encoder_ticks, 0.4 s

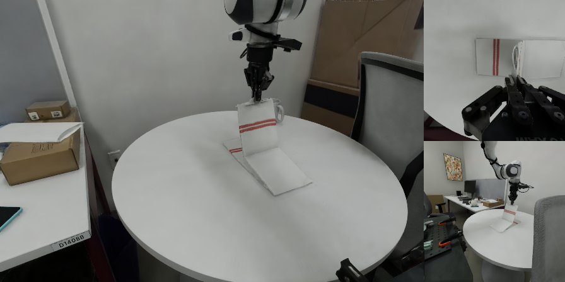R joints 4 38 -8 -94 5 134 -99, 696 -44 207, 3 -3 -100, -100 -6 -3, 9. Camera 95 333 421, 83 -31 -47, -36 -93 -1
2092,2478,1951,983,2110,3572,919,9

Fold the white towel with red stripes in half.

2060,2616,1983,1114,2137,3601,899,0
